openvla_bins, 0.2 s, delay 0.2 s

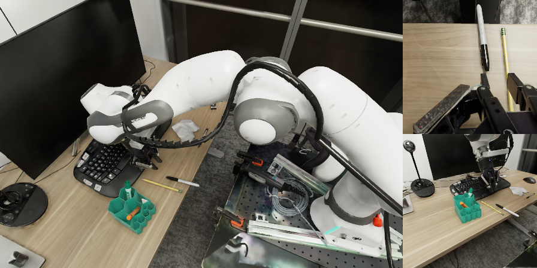R -167 111 868, 47 69 56, -36 72 -59, 30. Camera 831, 0 -64 -77

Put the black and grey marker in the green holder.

130 130 131 127 127 122 88
